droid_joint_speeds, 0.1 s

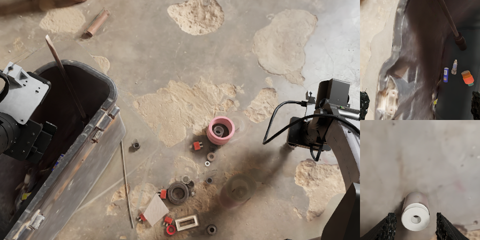R joints -25 98 60 -44 0 -1, 286 -366 49, 12 -6 -99, -41 -91 0, 39. L joints -3 94 116 -81 -6 38, 366 234 337, 52 8 -85, -52 -76 -39, 93. Camera 130 -11 877, 31 -6 -95, -20 -98 0

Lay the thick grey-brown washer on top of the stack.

[0.01, -0.04, 0.06, -0.12, -0.01, -0.01, 0.57, 0.00, 0.00, 0.00, 0.00, 0.00, 0.00, 0.00]
